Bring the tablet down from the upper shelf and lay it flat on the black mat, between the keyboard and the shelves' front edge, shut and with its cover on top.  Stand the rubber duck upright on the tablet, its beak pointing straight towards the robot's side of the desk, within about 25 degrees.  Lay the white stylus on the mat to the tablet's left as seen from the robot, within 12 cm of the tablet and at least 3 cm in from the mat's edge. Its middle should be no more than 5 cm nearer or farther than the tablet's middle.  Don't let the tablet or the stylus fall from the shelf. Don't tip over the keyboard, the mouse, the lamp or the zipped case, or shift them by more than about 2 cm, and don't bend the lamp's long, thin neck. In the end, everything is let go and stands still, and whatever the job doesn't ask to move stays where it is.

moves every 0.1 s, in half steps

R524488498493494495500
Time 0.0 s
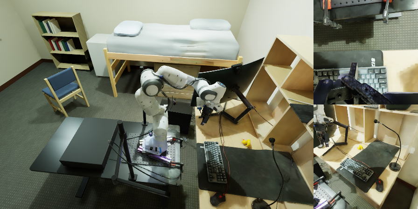C543 R589738455478597491518513598088e490635443

R548478498484488493500
R574466495478480488500
R593460498473478484500
R593462498473480486500
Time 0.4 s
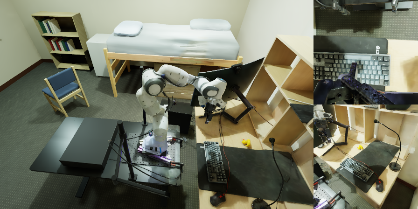C543 R597733455485597480509521597088e493635444

R595462498473482484500
R599462495473482484500
R594464494475484484500
R596462493473482484500
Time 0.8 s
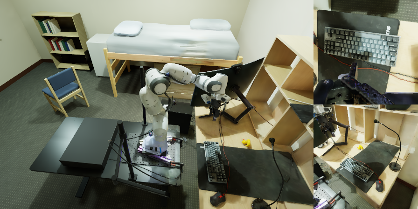C543 R609728454495594466501534594088e500634445

R599462495473482484500
R595464496475484484500
R597462497475482484500
R599460497473482484500
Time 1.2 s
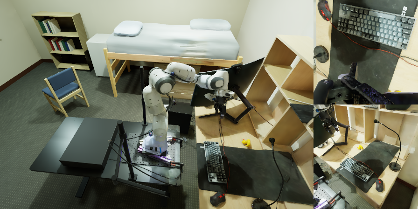C543 R621722453506589454493546589088e506634446

R595462496475482484500
R597462497475482484500
R599460497475482482500
R593462498477482484500
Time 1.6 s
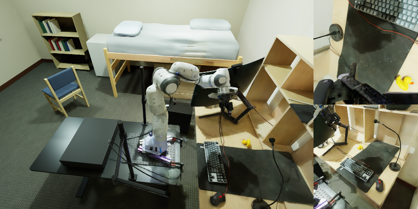C543 R634717452518581444488558580088e513634446

R595460500477482482500
R599460499475480482500
R593462498477482484500
R595462500477482484500
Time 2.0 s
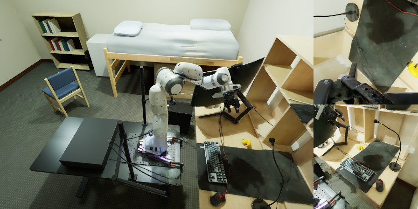C543 R646711452530571436484569570088e519635446

R599460499477480482500
R593462500478482481500
R595460500478480481500
R597458499477480482500
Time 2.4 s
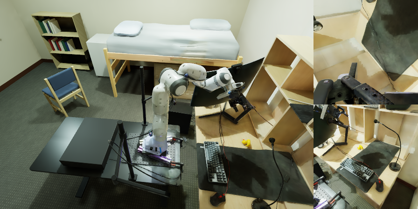C543 R659705451542560432483579559088e525636446

R591460500479480483500
R594462502479480483500
R598460501477480484500
R591462500479480483500
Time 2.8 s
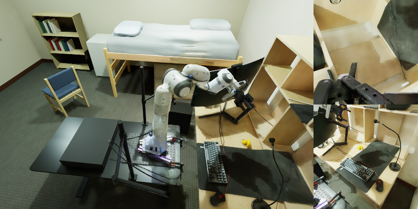C543 R671699451553547430483587546088e531637446

R596462502479480483500
R597460499478478481500
R593460498479480483500
R595460498479478483500
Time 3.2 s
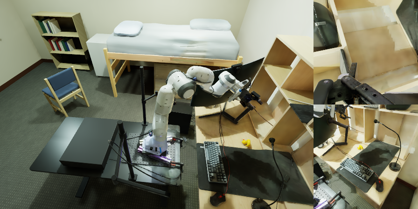C543 R683694451564534431485593533088e537640445

R597458497477478482500
R593460498479478483500
R595462496479478483500
R599462495479478483500
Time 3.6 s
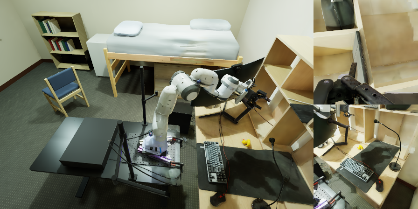C543 R696688450573520435489598519088e543642444

R596464493479478483500
R597472483481480485464
R591482474485482486464
R582488471488486490467
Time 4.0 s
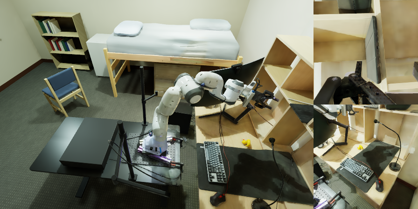C543 R708684447580509440494600507070e550646442

R572490473490488492477
R558490482495490493487
R548490486497490492477
R541492489497492492480
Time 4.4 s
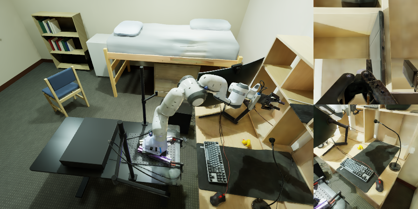C543 R715684444582504443496600502044e554649441

R534492488497492494483
R530494489499494494493
R529494489499494494500
R529494489499494494500
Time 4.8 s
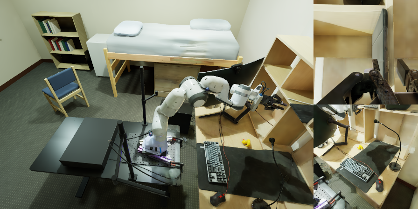C543 R718684442583502444498600500032e557650440

R527496489499494494500
R523496492499494496500
R519496495501494496500
R514494498
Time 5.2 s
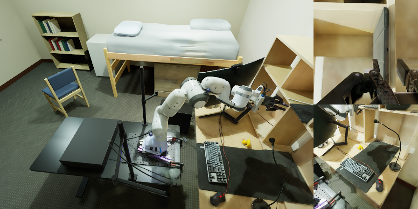C543 R721684441584501445499600499032e558651440

R510494498
R508494499
R508494497
R506496497
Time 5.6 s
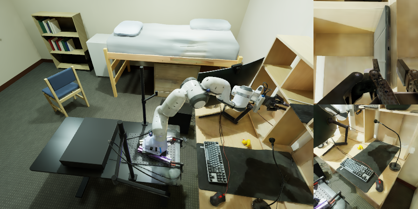C543 R721683441584500446500600500032e558652440

R506498497
hold
hold
hold
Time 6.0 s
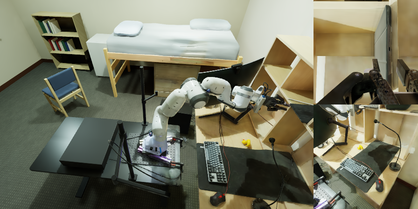C543 R722683441585500447500600500032e559652439

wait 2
R502504500
R506508497
R509510494
R513512492
R514514489
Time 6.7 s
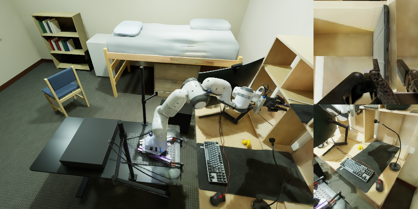C543 R723685440585500447500600500032e560653439

R514512489
R516510489
R516506489
R518504489
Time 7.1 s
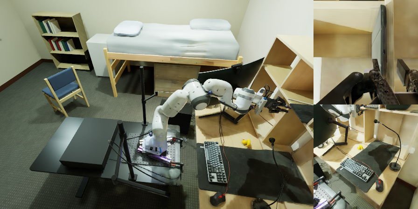C543 R725686439585500447500600500032e562654439

R518502489
R518500489
R518500489
R520500488
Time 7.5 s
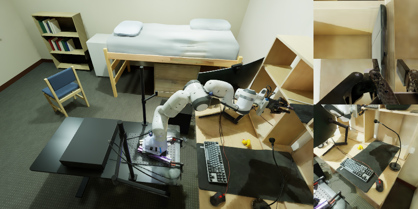C543 R727686437585500447501600501032e563656438

R520500488
R520500488
R520500488
R520500488
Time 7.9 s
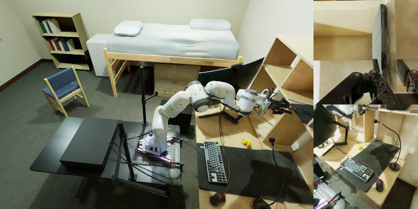C543 R730686436585500447501600502032e565658438

R520498488495502505500
R518498489495502505500
R519500491495500505500
R517500491
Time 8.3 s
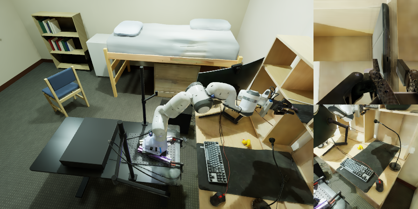C543 R732686434585500447501600501032e567660438

R515500491
R513500492
R513500492
R513500492
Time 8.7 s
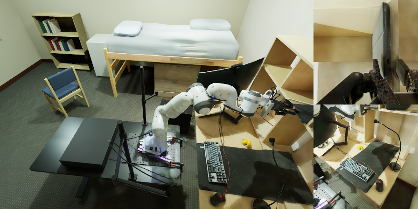C543 R734686433585500447501600501032e568661437

R513500492
R513500492
R511500492
R511500492
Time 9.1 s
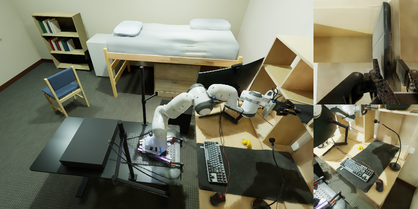C543 R735686433585500447501600501032e569662437

R511500492
R500500500500500500500
hold
R498500500
R496500501
R494500501
R492500499
R490500500
R488500500
R486500500
R484500501
R484500501
R484500501500500500468
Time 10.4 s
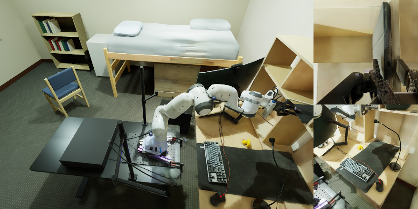C543 R736687433585500447501600501031e569662437

R484498499500500500468
R482498499500500500471e486484500
R484496499500500500481
R484502499500502502486
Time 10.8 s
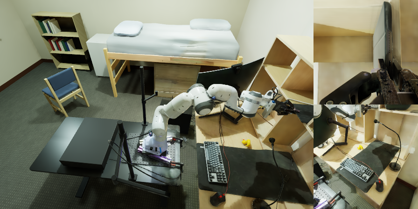C543 R735686433585499448502600501014e569662437

R484502499500502502486
R484502499500502502486
R484502499
R484502499
R484502499
R485502496
R489502496
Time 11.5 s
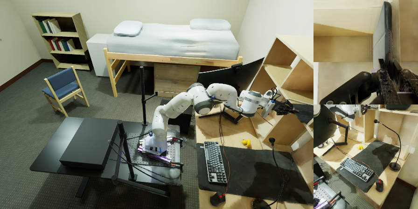C543 R734686433585500448501600501014e568661437

R493502495
R497502496
R501502496
R503502495
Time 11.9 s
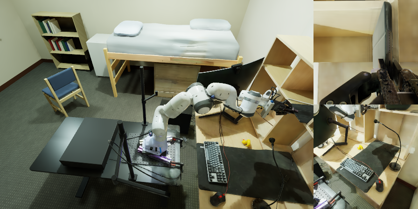C543 R733686433585500448501600501014e567660437

R503502495
R503502495
R503502495
R478494500
R452486502
R422484507
R400480511
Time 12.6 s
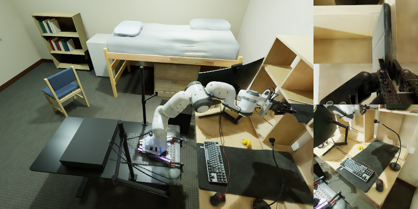C543 R729686433585501447501600502014e564657437

R404478511
R397478514
R393478513
R387476516
